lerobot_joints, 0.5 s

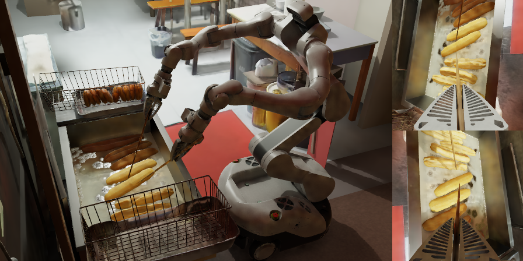R joints 18 -40 -69 -94 -8 -50 59, 711 -123 112, 48 18 -86, 88 -9 47, 12. L joints -19 58 68 -100 0 42 -60, 689 246 129, 47 -16 -87, -88 -14 -45, 12. Base. Camera 1060 1521 1173, -28 -77 -56, -94 34 0
{"right_j1.pos": 17.8, "right_j2.pos": -39.9, "right_j3.pos": -68.7, "right_j4.pos": -93.8, "right_j5.pos": -7.7, "right_j6.pos": -49.8, "right_j7.pos": 59.1, "right_grip.pos": 10, "left_j1.pos": -18.8, "left_j2.pos": 58.0, "left_j3.pos": 67.7, "left_j4.pos": -99.6, "left_j5.pos": -0.3, "left_j6.pos": 42.2, "left_j7.pos": -59.6, "left_grip.pos": 10, "forward.pos": 0.0, "left.pos": 0.0, "turn_left.pos": 0.0}

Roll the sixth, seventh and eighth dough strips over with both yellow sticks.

{"right_j1.pos": 17.9, "right_j2.pos": -40.0, "right_j3.pos": -68.5, "right_j4.pos": -94.0, "right_j5.pos": -7.7, "right_j6.pos": -49.8, "right_j7.pos": 59.3, "right_grip.pos": 0, "left_j1.pos": -19.7, "left_j2.pos": 58.3, "left_j3.pos": 68.5, "left_j4.pos": -99.8, "left_j5.pos": -0.9, "left_j6.pos": 42.1, "left_j7.pos": -59.1, "left_grip.pos": 0, "forward.pos": 0.0, "left.pos": 0.0, "turn_left.pos": 0.0}
